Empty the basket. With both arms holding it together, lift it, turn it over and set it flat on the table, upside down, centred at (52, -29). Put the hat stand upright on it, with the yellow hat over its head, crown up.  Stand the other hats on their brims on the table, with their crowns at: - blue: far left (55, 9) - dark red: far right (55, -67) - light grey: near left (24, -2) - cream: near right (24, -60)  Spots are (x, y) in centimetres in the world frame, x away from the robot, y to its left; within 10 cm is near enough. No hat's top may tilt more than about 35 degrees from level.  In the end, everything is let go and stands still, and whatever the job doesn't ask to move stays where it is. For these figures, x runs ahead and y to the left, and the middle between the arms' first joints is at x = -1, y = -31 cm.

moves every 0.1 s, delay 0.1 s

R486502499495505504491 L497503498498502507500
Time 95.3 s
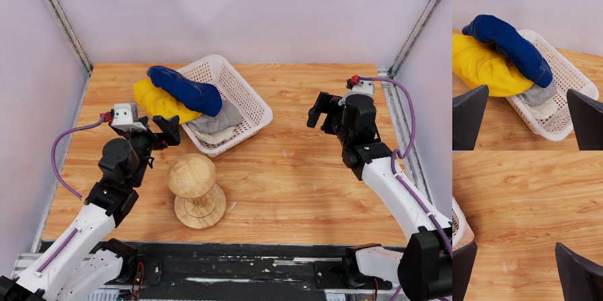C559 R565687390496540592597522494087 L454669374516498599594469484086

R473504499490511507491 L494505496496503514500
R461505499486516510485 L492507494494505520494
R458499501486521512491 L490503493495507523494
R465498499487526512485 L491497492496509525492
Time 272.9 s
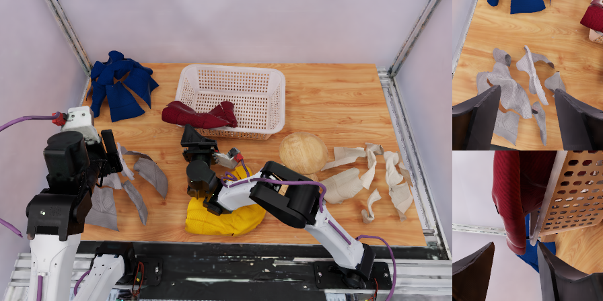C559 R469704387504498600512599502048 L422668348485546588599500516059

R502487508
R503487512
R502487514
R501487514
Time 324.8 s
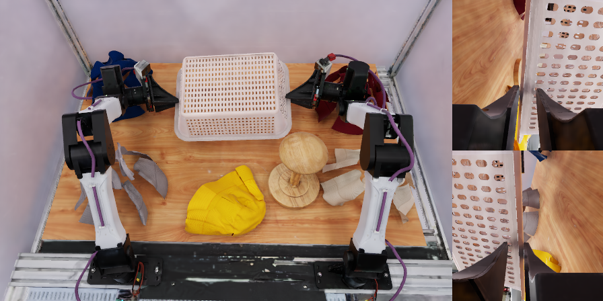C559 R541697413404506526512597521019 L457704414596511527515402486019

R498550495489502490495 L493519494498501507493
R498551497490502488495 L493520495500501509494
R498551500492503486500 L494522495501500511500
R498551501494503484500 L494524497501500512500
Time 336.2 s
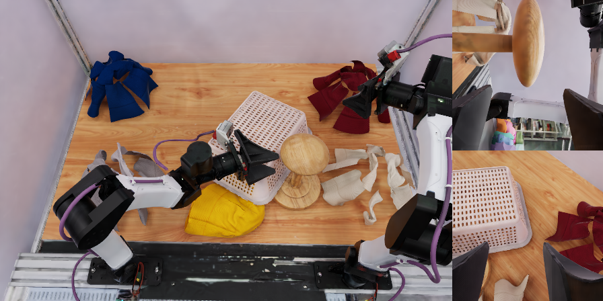C559 R576665388434535566571501570060 L526684349593501536501400501079

R500502502 L501498498
R499501501 L500497498
R498501501 L500496499
R498501501 L500497499
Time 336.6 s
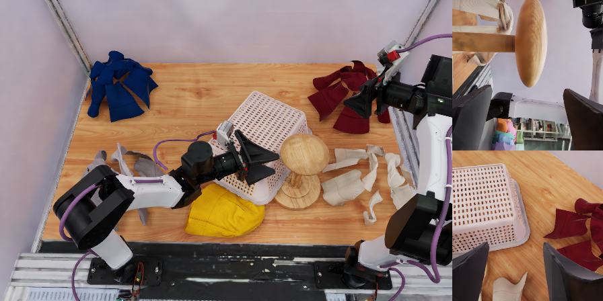C559 R576666389435536567572501569060 L526684349593502536502400502079

L500497499
L500497499
L500497499
L500497499
L500498499
L499498499
hold
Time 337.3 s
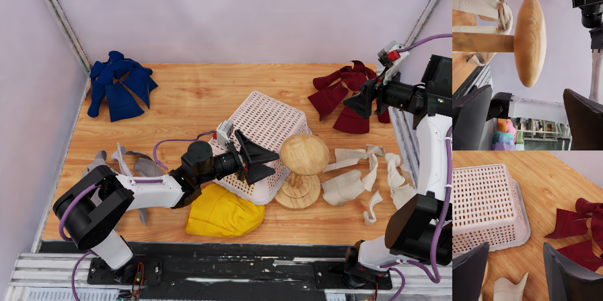C559 R576666389435536567572502569060 L526684349593502536502400501079

hold
hold
hold
hold
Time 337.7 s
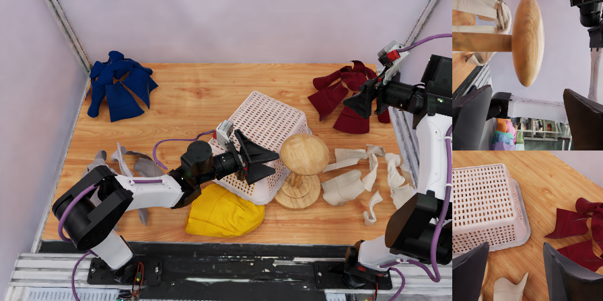C559 R576666389435536567572502569060 L526683349593502536501400501079

hold
L497498496505496504500
L493495492511492508500
L489493489515487512500
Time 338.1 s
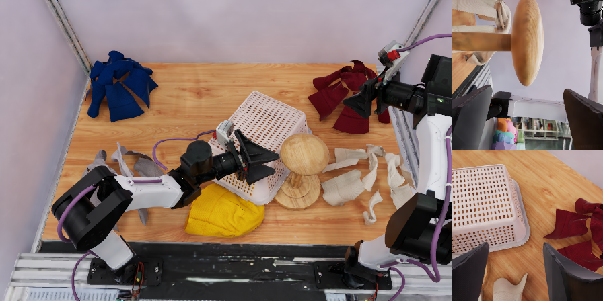C559 R576666389435536567572502569060 L526682348593501536502400499079

L487498488517484516500
L486515491515482521500
L485530496513480525500
L486541500511479529500
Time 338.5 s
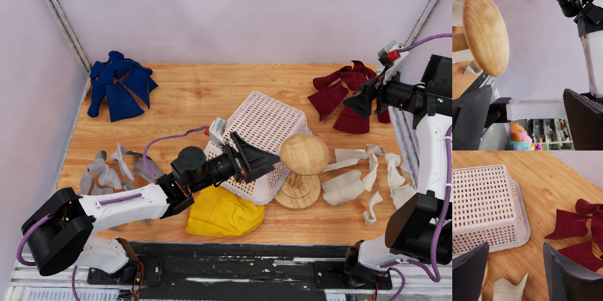C559 R576666389435535567572502569060 L524671342589497545507403479079

L486544502511479530500
L487544504511479531500
L487541505512479530500
L487537506512480530500
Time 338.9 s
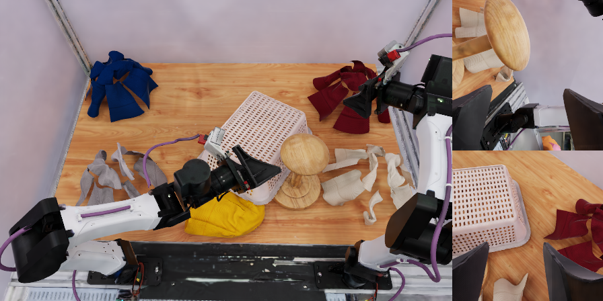C559 R576666389435535567572502569060 L522676338581508557530410470079

L487531506513480529500
L487525507513481529500
L488523507513481529500
L487527507512482530500
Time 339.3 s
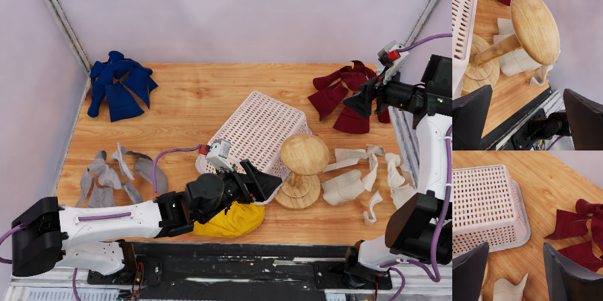C559 R576666389435535567572502569060 L521681336571517569553423465079

L487532507511482532500
L486535506510482534500
L485533506510483534500
L484531506510484534500
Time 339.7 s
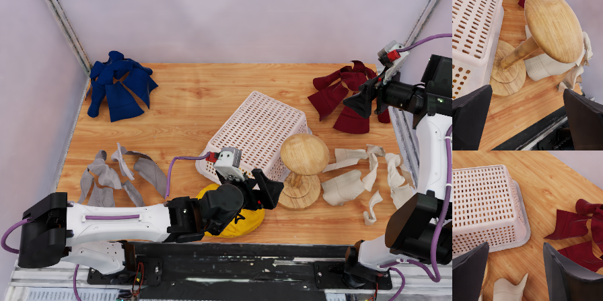C559 R576666389435535567572502569060 L521685336557525578573441465079

L483531506509484534500
L482540507508485534500
L481547507506485533500
L480555510505486531500
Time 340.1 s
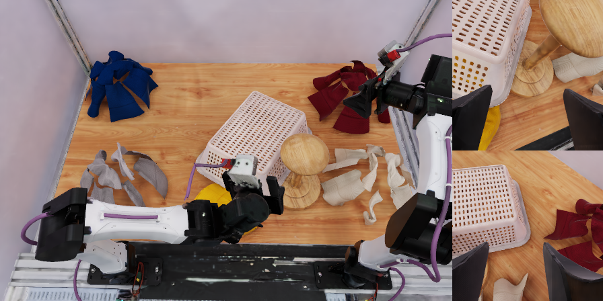C559 R576666389435535567572502569060 L521691336542532585588463470079

L481553511504487527500
L483545511503489521500
L485530509503491514500
L487523509503491511500
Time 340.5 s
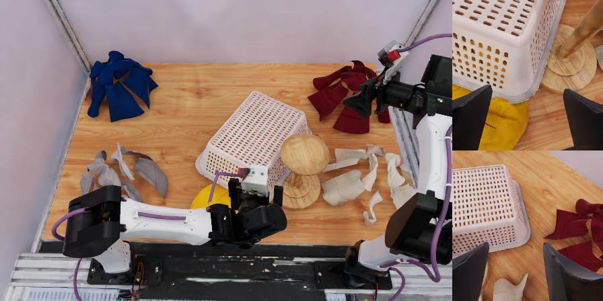C559 R576666389435535567572502569060 L519705337528539588596485476079

L488520509504492509500
L489521509503492510500
L487522509503492510500
L488519509503492509500
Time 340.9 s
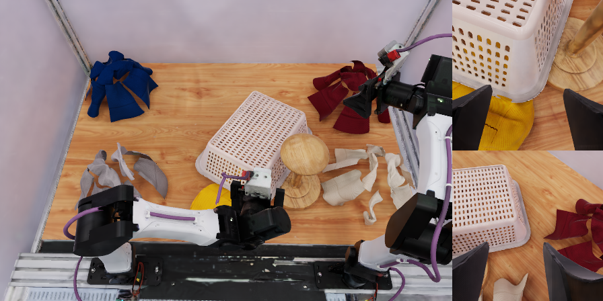C559 R576666389435535567572502569060 L519710338525541588597490477079

L487517510504492509500
L487517510504492509500
L486517510504492509500
L486516510504492509500
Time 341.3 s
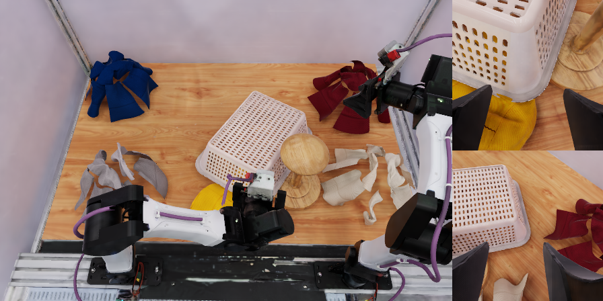C559 R576666389435535567572502569060 L520713338522542588598494479079

L485512510504493508500
L486509509504493507500
L485507509504494506500
L486507509504494506500
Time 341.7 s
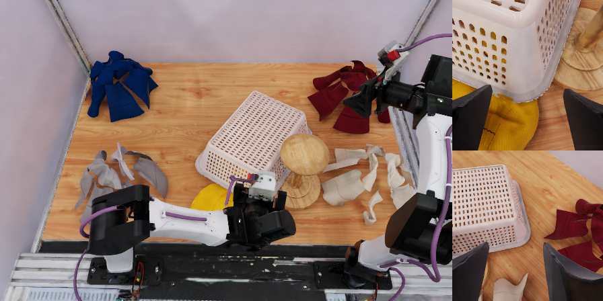C559 R576666389435535567572502569060 L519715339521542588598495479079

L486507509504494506500
L486507508504494506500
L487507507503494505500
L490505505502496504500
L494502503502497502500
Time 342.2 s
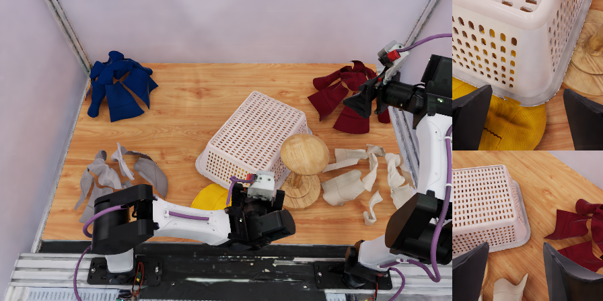C559 R576666389435535567572502569060 L517716340516541590599499483079

L497500501
hold
hold
L501501499
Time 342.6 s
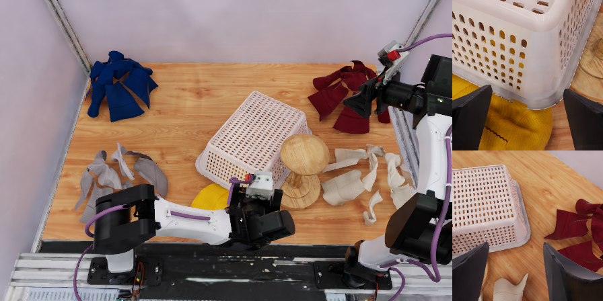C559 R576666389435535567572502569060 L516716341513539591599501486079

L502501498
L502501498
L501501498
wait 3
L501501507
L501501515
L500502522499502500500
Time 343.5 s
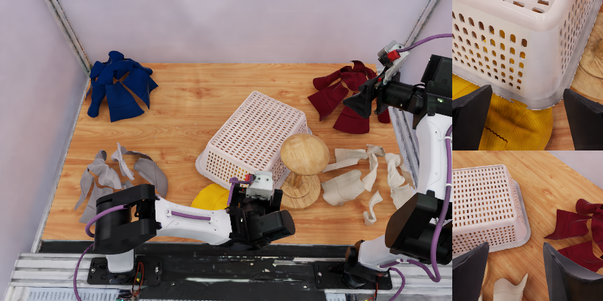C559 R576666389435535567572502569060 L516716342513539591599501486079

L498504527499503500500
L494507525498506501500
L490508522498508502500
L488506521498509501500
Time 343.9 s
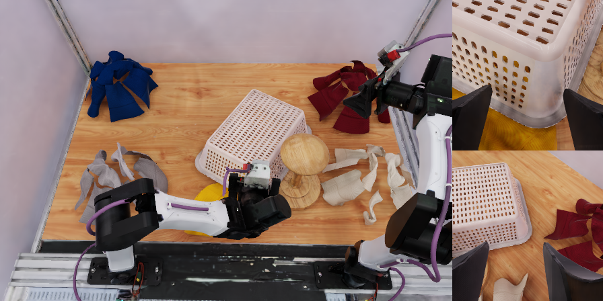C559 R576666389435535567572502569060 L514717350512539591599500487079

L486501522499510501500
L486498522499510500500
L486498523500511501500
L486499522500510501500
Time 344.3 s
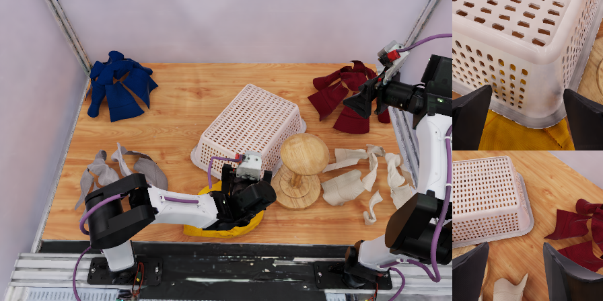C559 R576666389435535567572502569060 L510718356517540590598499482079

L487501519500510502500
L489501515500509501500
L493500509500508501500
L493500507500507501500
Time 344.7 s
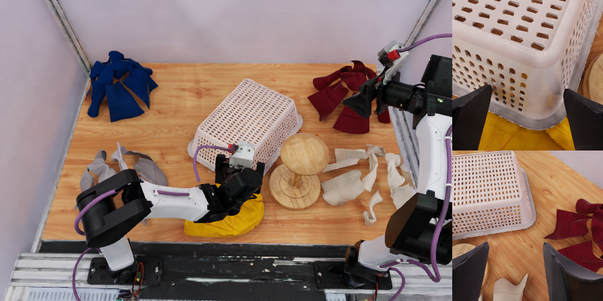C559 R576666389435535567572502569060 L507719363521540589597499477079

L493500506500507502500
L492500506500506501500
L491501507500506501500
L491501507500506501500
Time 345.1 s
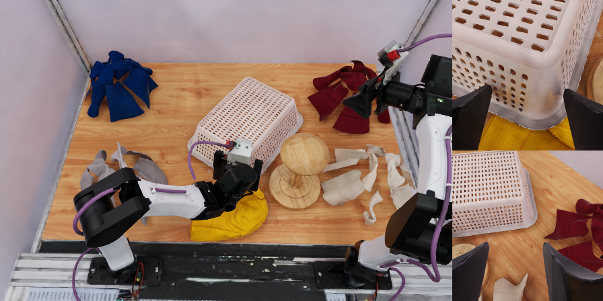C559 R576666389435535567572502569060 L506718365524540589597499474079

L491501507500506502500
L492501504500505502500
L494501501500504502500
L494501500500503502500
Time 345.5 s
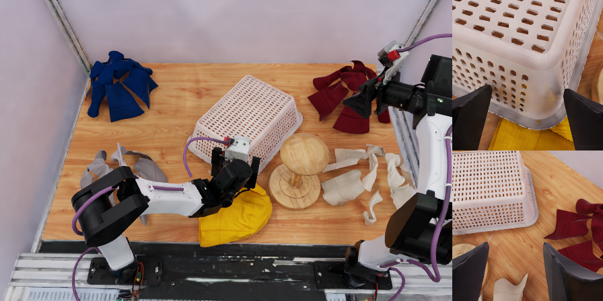C559 R576666389435535567572502569060 L505718367526540588596499473079

L494501500500503502500
L494501500500503502500
L494501500500503502500
L495501499500503501500
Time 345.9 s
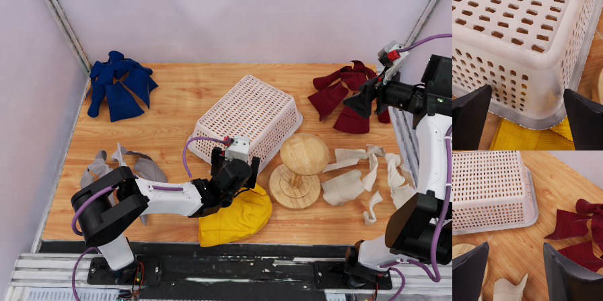C559 R576666389435535567572502569060 L504718367527540588596499471079

L496502499
L498502499
hold
hold
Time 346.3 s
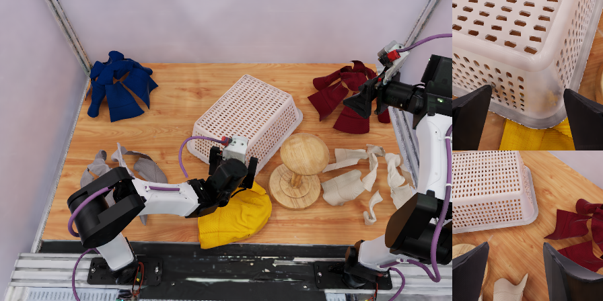C559 R576666389435535567572502569060 L503718367528540587595500470079

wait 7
L498502509
L497503518
L496504526
L497504531
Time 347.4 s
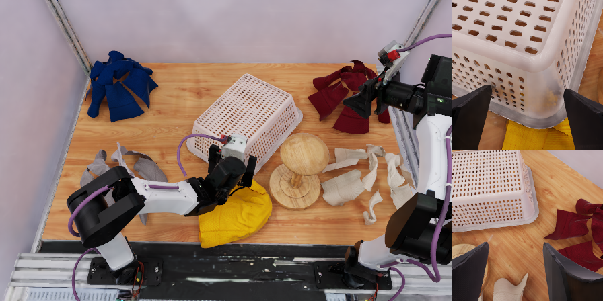C559 R576666389435535567572502569060 L502719369529540587595499469079

L497504534
L498504535
L492503532501503501500
L485502529501505501500
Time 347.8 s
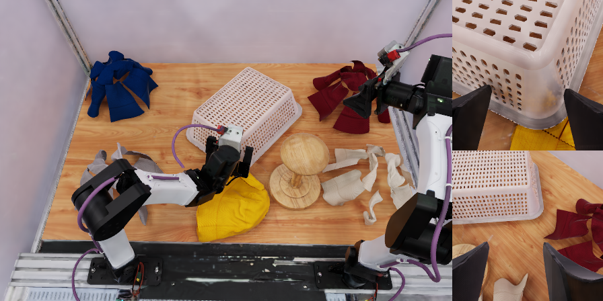C559 R576666389435535567572502569060 L501720377529541587595499469080

L478501524501508501500
L473503519501510502500
L474501515501512501500
L478496512502514500500
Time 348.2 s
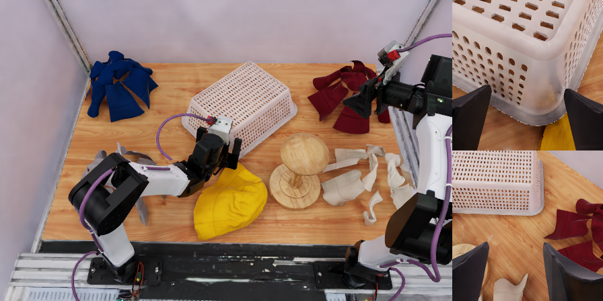C559 R576666389435535567572502569060 L489725385531545584593502464080

L488483514504516496500
L494476515506517494500
L494475517507516494500
L493477517507516494500
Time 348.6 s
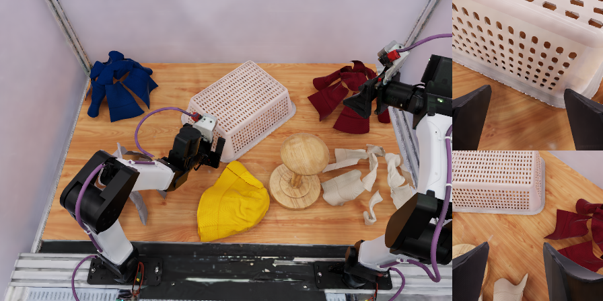C559 R576666389435535567572502569060 L479726388539547579589501455080

L501478512507513494500
L509478507507511494500
L511471493507510492500
L506464484507509490500
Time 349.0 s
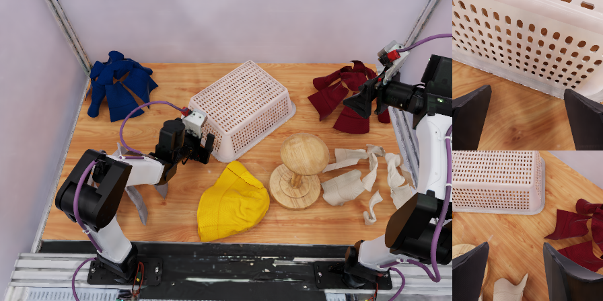C559 R576666389435535567572502569060 L475726390544547576586500450080

L507456477505508486500
L508450479504506482500
L516454480499505478500
L521462477493505475500
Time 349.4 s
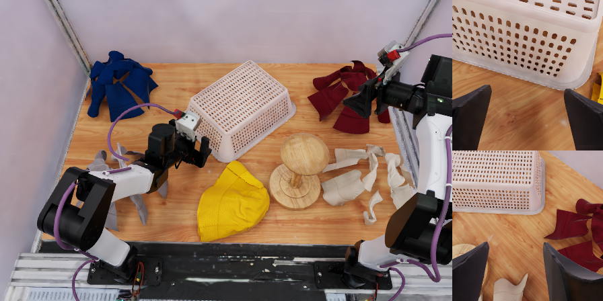C559 R576666389435535567572502569060 L475716384553540575583495444080

L525466477489505472500
L526466476487505471500
L526463476486505471500
L526461476485505471500
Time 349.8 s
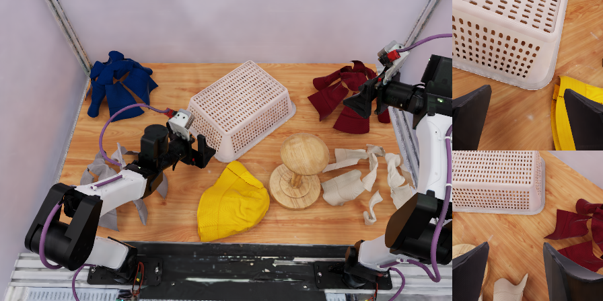C559 R576666389435535567572502569060 L479709377562534570578473444080

L526460476484505471500
L526461475484506471500
L527461475483507472500
L528461474483508472500
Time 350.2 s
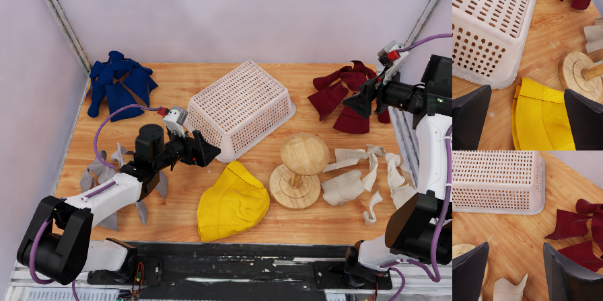C559 R576666389435535567572502569060 L484701372571527565568449448080

L530463474483508473500
L531464475483508473500
L537464473483509474500
L541464473483509474500
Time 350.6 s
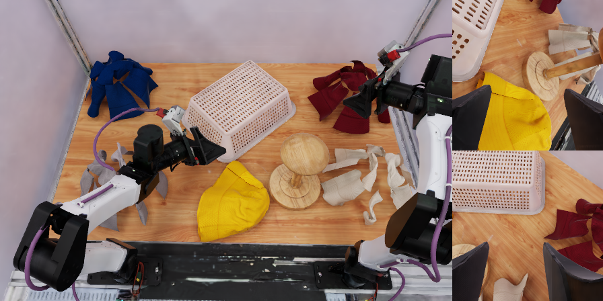C559 R576666389435535567572502569060 L489695366578523558553427457080

L545466473483509474500
L548469475482508475500
L551474477481508476500
L551477480480507477500
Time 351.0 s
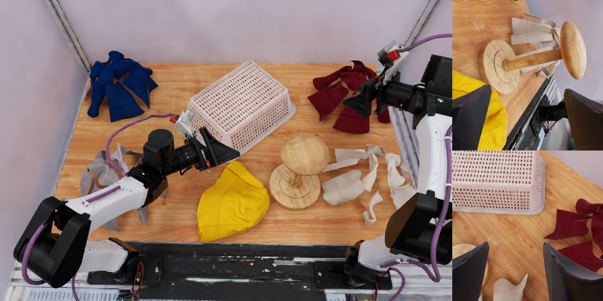C559 R576666389435535567572502569060 L501690358586517548535412469080

L537476489487503481500
L534472493489502481500
L532467495491501481500
L535468493491502482500
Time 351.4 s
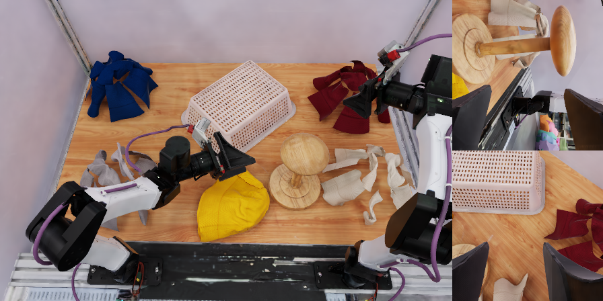C559 R576666389435535567572502569060 L511692352590515541523404485080

L529470495494502485500
L526466499496501485500
L524464501498501485500
L525466499498502486500
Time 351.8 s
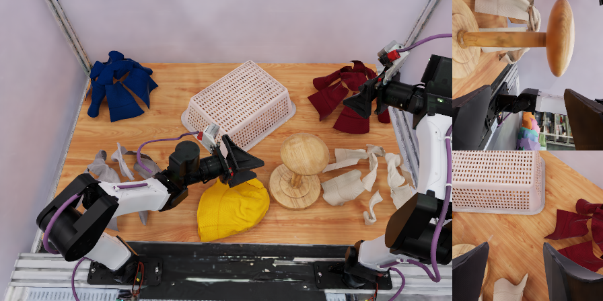C559 R576666389435535567572502569060 L517692349592513538516401495080

L523468498499502487500
L521469498499502488500
L520468499500501488500
L520469499500501488500
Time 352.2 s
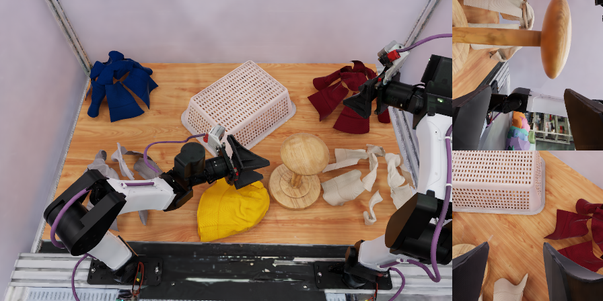C559 R576666389435535567572502569060 L521691348593511536512401500080

L521470498500502488500
L518471499500501489500
L515471500501501490500
L513470501503501490500
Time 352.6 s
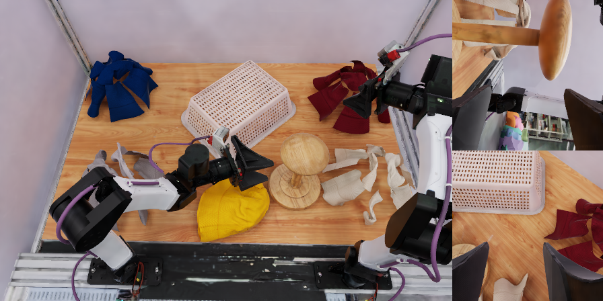C559 R576666389435535567572502569060 L523691347593510535509401504080

L512470502504501491500
L512471501504501491500
L511472501504501491500
L510476500503501492500
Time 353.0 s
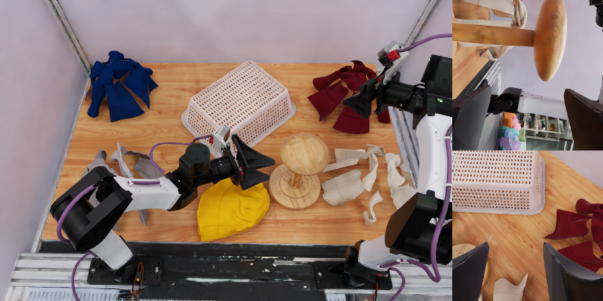C559 R576666389435535567572502569060 L524688348593507535506400504080

L506485500502500495500
L502493501
hold
hold
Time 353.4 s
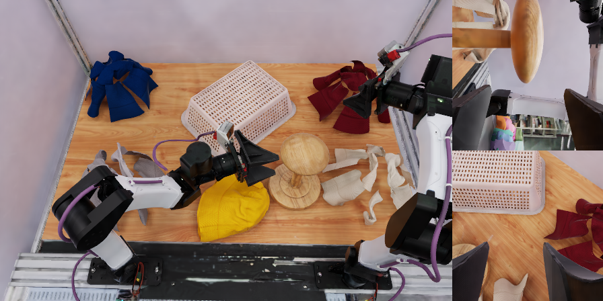C559 R576666389435535567572502569060 L526683348594501534500400501080

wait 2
L511501505
L523501509
L531502512
L529505510
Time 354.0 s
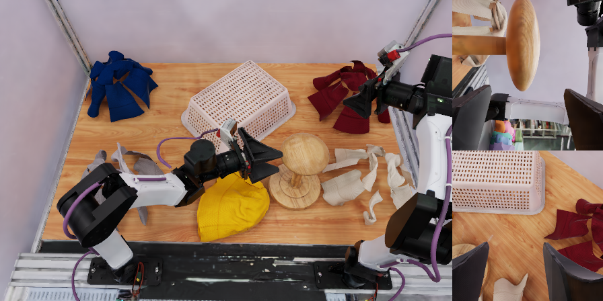C559 R576666389435535567572502569060 L530682350594500535499400500080

L523507508
L513506506
L511507505
L510507504498500503500
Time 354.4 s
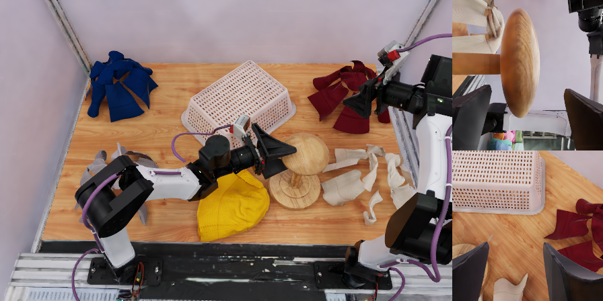C559 R576666389435535567572502569060 L537682352594499535499400500080

L511508504498500503500
L511509503498500503500
L510509502498500503500
L510510502498500503500
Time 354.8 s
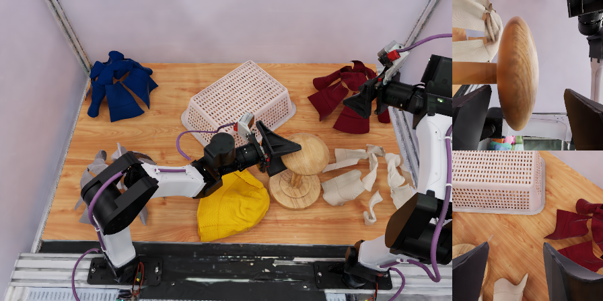C559 R576666389435535567572502569060 L540681354594498535498400499080

L510508503498500503500
L507508502498500503500
L504508501498500503500
L502509500498500503500
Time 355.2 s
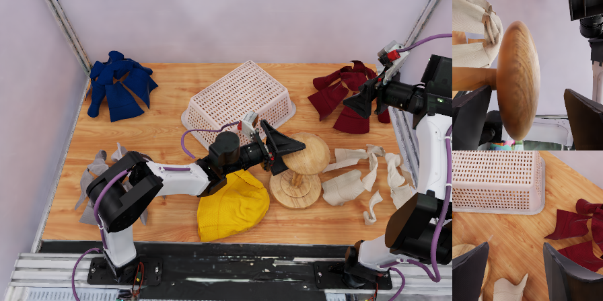C559 R576666389435535567572502569060 L543681355594498535499400500080

L502509500498500503460
L502509500498500503460
L502508500498500503460
L501500499500500500460
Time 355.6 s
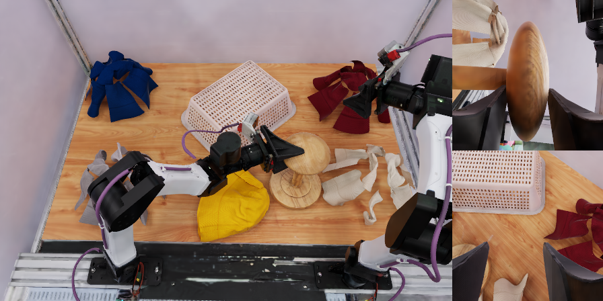C559 R576666389435535567572502569060 L543684355594501535501400502043

L501500499500500500460
L501500499500500500460
hold
hold
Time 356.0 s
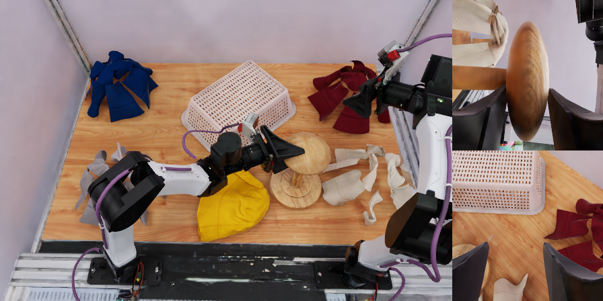C559 R576666389435535567572502569060 L543684355594501535501400502044

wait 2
L499481500
L499463501
L498445501
L494429500
L492413499503501496490
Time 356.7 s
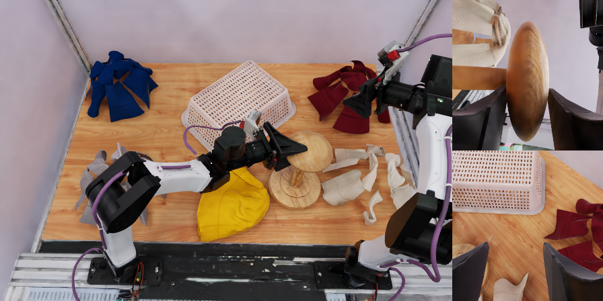C559 R576666389435535567572502569060 L545682356593508535507400506044

L492417500506501492490
L492422499509501488490
L490412499511500485490
L490419498511501485490
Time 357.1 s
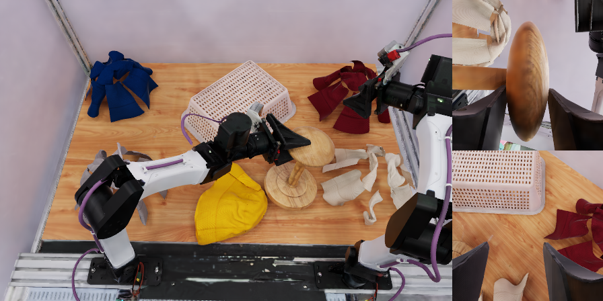C559 R576666389435535567572502569060 L545677356592518534515402512044

L491419499512501484490
L491418498513501482490
L491421497514501482490
L491423497514501482490
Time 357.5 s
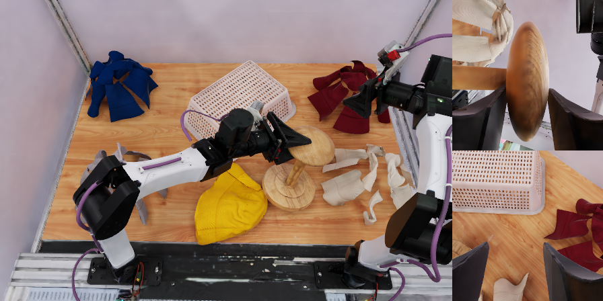C559 R576666389435535567572502569060 L545675356592522534518403514044

L491423497514501481490
L492424497514501481490
L492415500512501482490
L492414504510501486490
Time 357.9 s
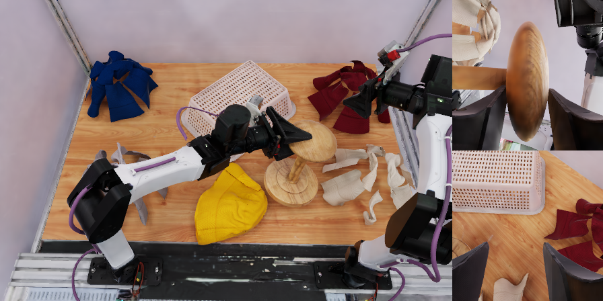C559 R576666389435535567572502569060 L544666355593515534512401509044

L487424518507498490490
L480441529504494495490
L475473538500491499490
L474498545497490502490
